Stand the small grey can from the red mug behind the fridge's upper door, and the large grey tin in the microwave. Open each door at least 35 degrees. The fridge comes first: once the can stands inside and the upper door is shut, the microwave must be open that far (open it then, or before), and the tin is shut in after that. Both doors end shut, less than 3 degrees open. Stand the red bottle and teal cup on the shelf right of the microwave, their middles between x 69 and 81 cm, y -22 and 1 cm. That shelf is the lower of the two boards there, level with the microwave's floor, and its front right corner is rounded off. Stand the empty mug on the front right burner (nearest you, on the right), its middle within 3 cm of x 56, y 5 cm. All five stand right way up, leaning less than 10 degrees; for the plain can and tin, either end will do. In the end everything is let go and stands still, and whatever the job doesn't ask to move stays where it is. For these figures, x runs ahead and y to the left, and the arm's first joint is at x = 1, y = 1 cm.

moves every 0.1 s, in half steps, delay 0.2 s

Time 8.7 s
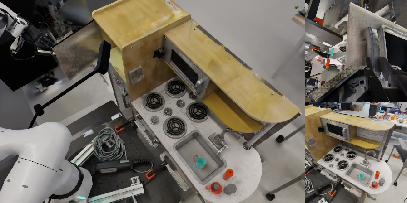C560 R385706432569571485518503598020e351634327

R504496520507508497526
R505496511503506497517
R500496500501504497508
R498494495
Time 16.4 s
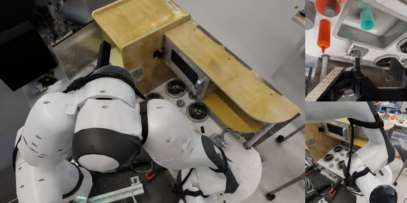C560 R557749299526578557411496546052e478603296

R558580428506508489500
R539546454502504490500
R525520473499502492500
R515502485496502491500
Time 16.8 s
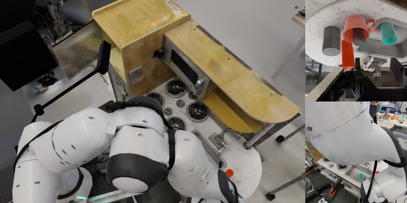C560 R566763288531573561413495550052e490617291

R509492490494502492500
R503492488495502494500
R500492485495504494500
R495494485493504494500
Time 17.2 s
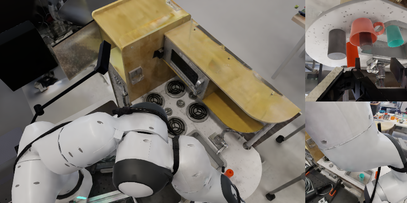C560 R568764288532573561413496549052e492621290

R494496485494502496500
R489496490
R491494495
R494492501
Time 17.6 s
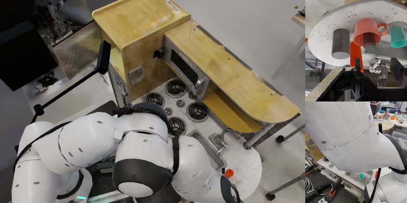C560 R568764286534573560414499550052e492621289

R497492503
R497492503
R499496503
hold
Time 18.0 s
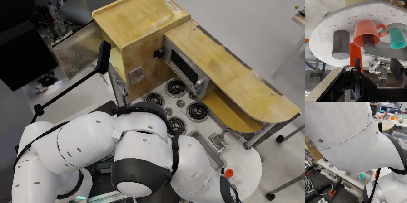C560 R568763286535573559414500551052e491620290

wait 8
R513520514
R523538527
R533560540
R541578548
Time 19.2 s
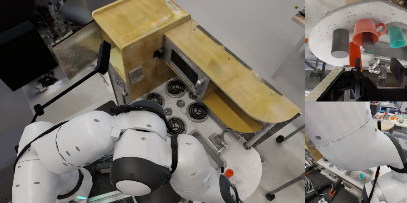C560 R568763287535573559414500551052e491620290

R539582544
R535578535
R527558521
R521538508
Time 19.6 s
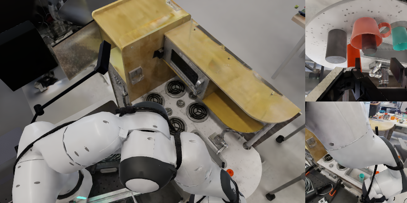C560 R571772294534573559413500550052e494626292

R518522501
R516512497
R514510498
R511510500
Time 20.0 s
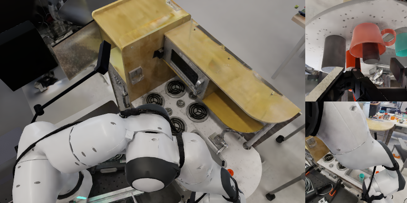C560 R573775295534574559413500550052e495630293

R506510499501502502460
R502508499501502502460
R502504499503502501460
R500500500503502501461
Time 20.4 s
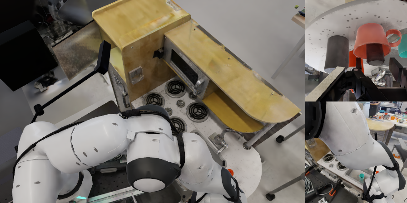C560 R574776295534574558413500550039e496631293

R500496500503502501471
R498496501500500500473
R498496501500500500473
R499496503500498500473
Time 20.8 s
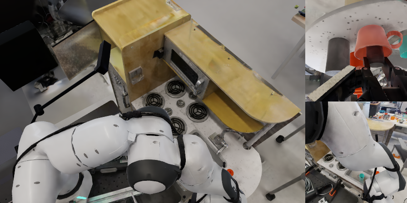C560 R574777295535573559414500551027e496631293

R499496503
R498496501
R496498502
R496498502
R496474502
R496450502
R496420502
R491398500
R485398500
R478408501
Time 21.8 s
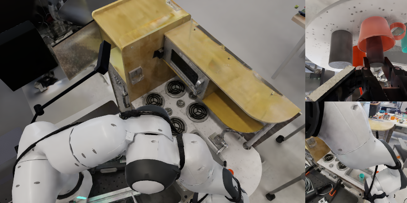C560 R577770295535573559414501551027e495628292

R473438503
R471466504
R472486501
R476496500498500505490
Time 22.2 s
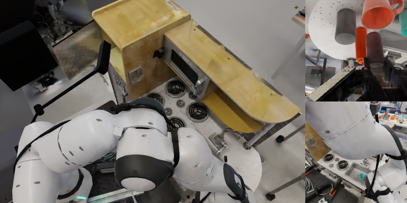C560 R577759295536572559414501551027e491620292

R480496500
R485494500
R492490501
R498492501
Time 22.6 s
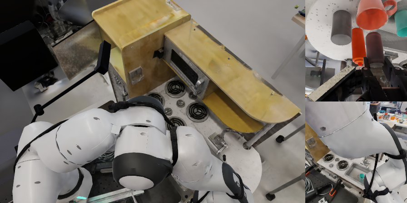C560 R574760295534573559414499551027e490619293

R500494500
hold
hold
R501504497
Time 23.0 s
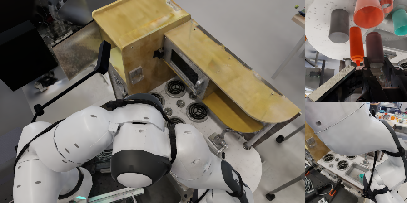C560 R574758296534573559414499551027e490617294

R502504499
R502504499
R502504499
R502504499
R502504499
R502504499
R494480520
R485458540
R469420577500498500490
R453384606
R442358626
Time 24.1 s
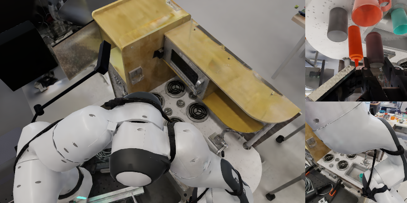C560 R573756299534573559414499550027e487614295

R432344633
R425340632502498499490
R421342627
R420344621
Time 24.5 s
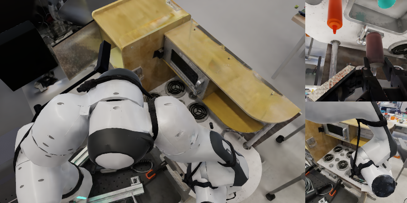C560 R567737318533574559413500550027e475600300

R421348618
R423350617
R424352619503498501490
R424354619
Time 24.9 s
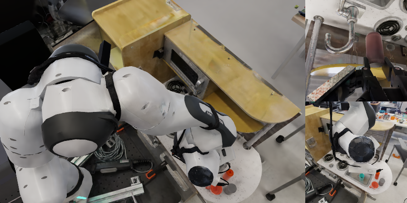C560 R558716337533574559413500549027e457587300

R426356618
R419360617
R415366619502500499490
R406376618
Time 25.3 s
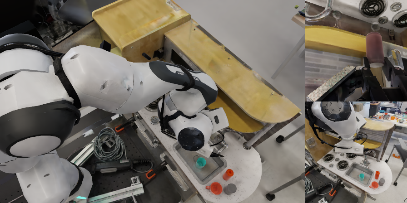C560 R549695357532574559412500548027e441580297

R400384619501498502490
R390396617
R387404616
R379416613
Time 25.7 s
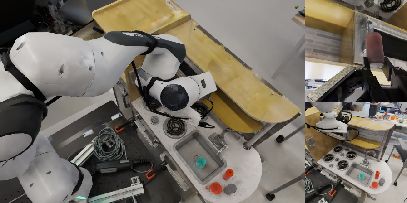C560 R536677377532574560411501546027e428576292

R373424613
R368434611
R364440608
R365446604
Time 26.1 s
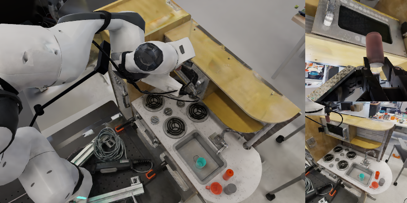C560 R518663397532573560411501546027e419576290

R369450600501502502490
R370454591
R368456587
R360462575499506503490
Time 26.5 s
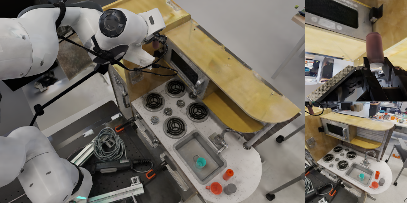C560 R495655415531573561410501544027e410576290

R352468566497508503490
R342482539497510503490
R335494518495512504490
R336512485495514502490
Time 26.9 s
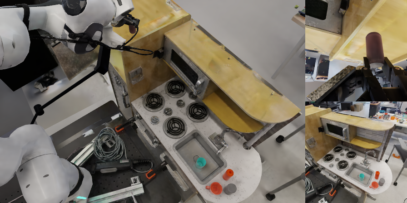C560 R470650428531571563411500545027e399578289

R341530457494518501490
R363568443493526499490
R377598441496534500490
R428636456497542499490
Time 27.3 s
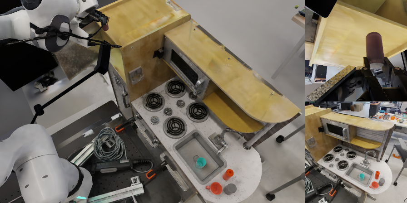C560 R443653428532573561412499548027e383584286

R477660473497550499490
R534670498499554498490
R568668520501554497490
R583664535502552499490
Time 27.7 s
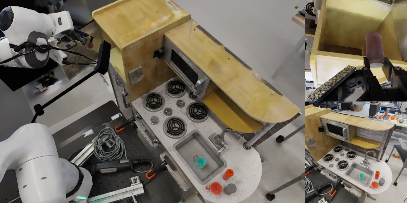C560 R431677422544574551423501564027e368594289

R583660549504548500490
R575652556505546502490
R568646560507542501490
R551618556507534501490
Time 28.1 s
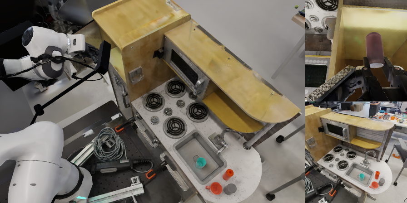C560 R444703424555574538441503581027e360606310

R537592554506528499490
R514552546507518501490
R496524541507510501490
R484506533506506504490
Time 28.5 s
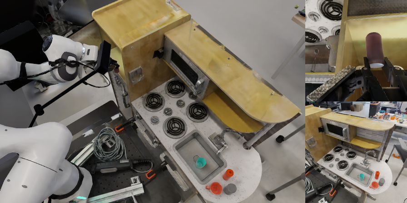C560 R454720427562573529454503589027e359618326

R480500529505504506490
R481498526503504507490
R480498524503504507490
R483498521502502505490
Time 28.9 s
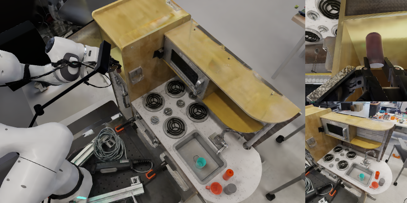C560 R454721428563572530455502589027e358622328

R491498515
R501500506
R505500502
R506500499
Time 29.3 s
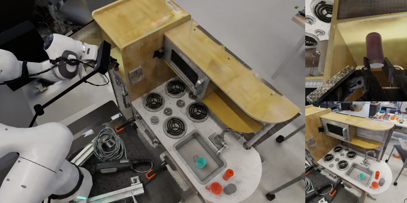C560 R451721431561573530456500590027e358622328

R504500500
hold
hold
R514508511
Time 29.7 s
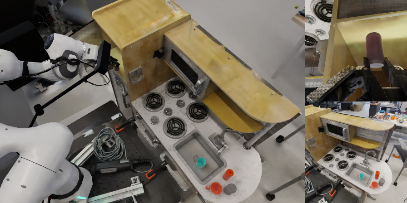C560 R452721431562573530457500590027e358622329

R529516520
R547526532
R560532541
R556536543
R547536542
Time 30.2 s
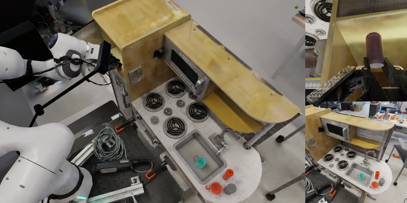C560 R457724433561574528458501591027e361624334

R525534532
R509530525504494498490
R495518518504494498490
R491506515504494498490
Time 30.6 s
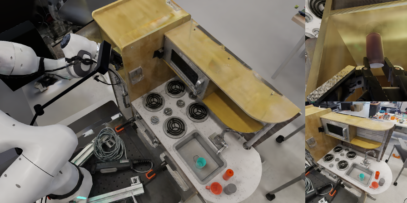C560 R464730437561574527458502591027e366627341

R490498513504494500490
R494492511504496500490
R493492510504496500525
R495492509504496500525
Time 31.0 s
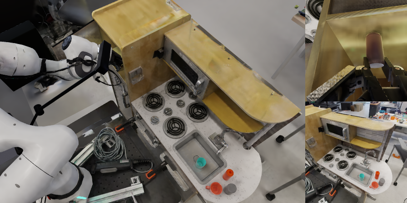C560 R464731438561574527458502591027e366629342

R494494507504496500525
R497496503503498501518
R497498499501498502508
hold
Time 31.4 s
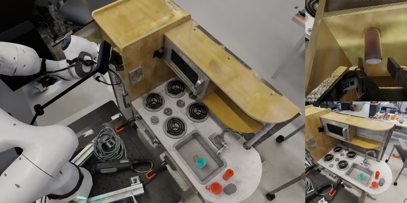C560 R464731439561573530456500590052e366629342

R498500496
R496500495
R496500495
R496498495
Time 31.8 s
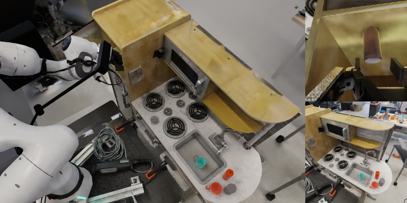C560 R464731439561573530456500590052e367628343

R498498496
hold
hold
hold
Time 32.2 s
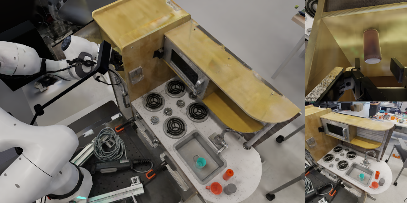C560 R463730439561574530456500590052e367628342

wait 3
R475490489
R452480475
R435438452
R425396430499504503500
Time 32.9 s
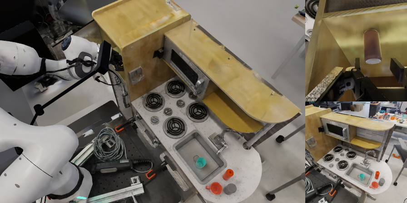C560 R462730438560574530455500589052e365626339

R430360411498506505500
R433342398496508511500
R439336392494508511495
R442338390492506512495
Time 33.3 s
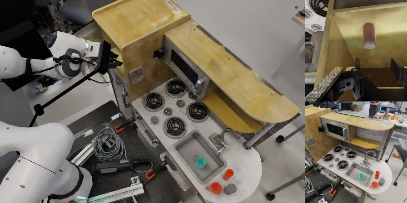C560 R453712431561573531455499589052e359619324

R430344411491506510491
R414348433492508508495
R385370483495510504489
R366386524497514499493
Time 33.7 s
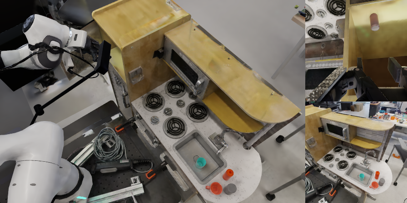C560 R443688419556578528457499590042e355609303

R357406563499518494486
R359416587501522488491
R360428599502526486485
R364438607502528484493
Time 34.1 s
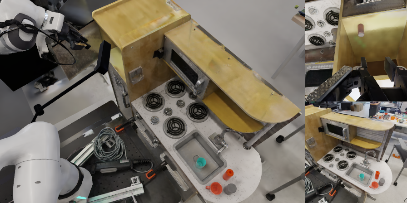C560 R420676425551582526458498591028e354608296

R379480611502536484485
R392516611500544485492
R440566581500544485493
R482602552500540485500
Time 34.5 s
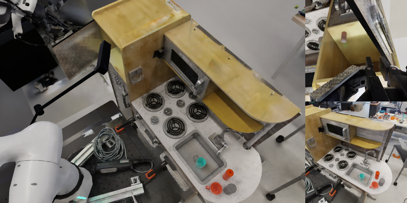C560 R399673440553582520467498595011e352615307

R536590493501526487500
R570560447502516486500
R596520420506502489500
R609494410508492492500
